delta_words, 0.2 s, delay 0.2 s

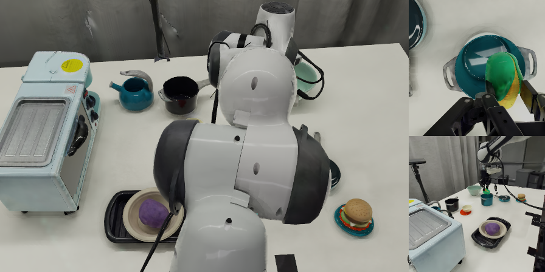R 148 791 715, 0 100 0, -99 0 14, 37. Camera 938, -1 77 63, 100 1 0

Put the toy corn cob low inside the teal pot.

R right 8 down 3 near 3 tipaway 0 close 37
